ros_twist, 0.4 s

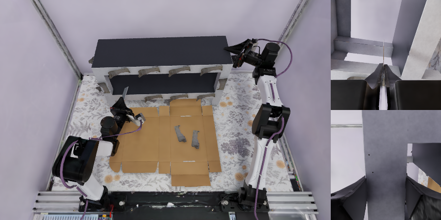R 613 -261 305, 58 81 1, 1 0 -100, 50. L 438 234 181, 95 -32 0, -5 -17 -98, 2. Camera -113 9 977, 52 2 -85, 0 -100 -2

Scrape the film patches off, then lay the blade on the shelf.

right_twist: {linear: {x: 0.000, y: 0.000, z: 0.000}, angular: {x: 0.00, y: 0.00, z: 0.00}}
right_gripper: {position: 0.008}
left_twist: {linear: {x: -0.072, y: 0.036, z: 0.073}, angular: {x: -0.63, y: 0.20, z: -0.01}}
left_gripper: {position: 0.000}
